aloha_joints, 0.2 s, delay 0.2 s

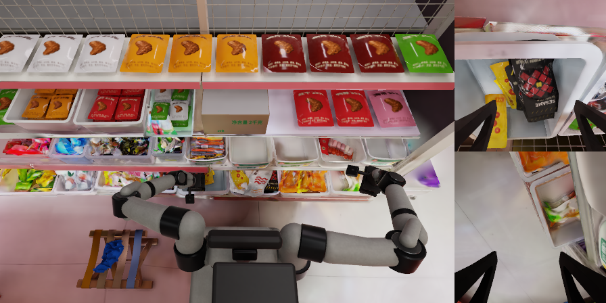R joints -76 94 -86 -90 11 5 -55, 302 -534 541, 12 -4 -99, 91 -39 12, 69. L joints -54 58 -86 -97 -76 -19 -33, 383 240 336, 30 2 -95, -3 100 1, 89. Camera -106 33 1592, 47 2 -88, 2 -100 -1
[-0.951, 1.016, -1.510, -1.702, -1.318, -0.338, -0.571, 0.99, -1.321, 1.638, -1.497, -1.565, 0.200, 0.087, -0.968, 0.76]

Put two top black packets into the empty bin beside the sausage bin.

[-0.925, 0.979, -1.501, -1.669, -1.321, -0.323, -0.605, 0.99, -1.323, 1.639, -1.499, -1.568, 0.199, 0.091, -0.969, 0.77]
